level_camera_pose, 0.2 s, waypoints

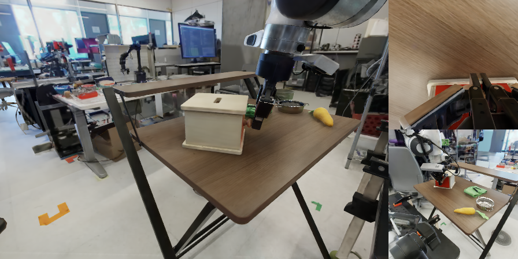R 155 173 448, -17 98 5, -31 0 -95, 7. Camera 229, -1 38 92, 100 3 0
R539543362483598505469500405007

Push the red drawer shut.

R542542361484599505469500405008
